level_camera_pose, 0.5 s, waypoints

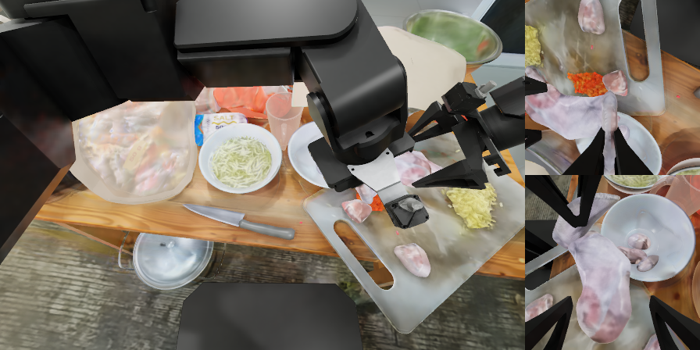R 238 305 202, -61 79 2, 2 -1 100, 76. L 144 303 169, 36 93 1, -89 35 -31, 7. Base. Camera 429, 0 87 50, 100 0 0
R560576301439579502502499600076 L536576292536593501411535469007 B500500500

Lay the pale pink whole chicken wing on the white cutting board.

R557579301439579502502499600068 L536576292536593502411535469000 B500500499
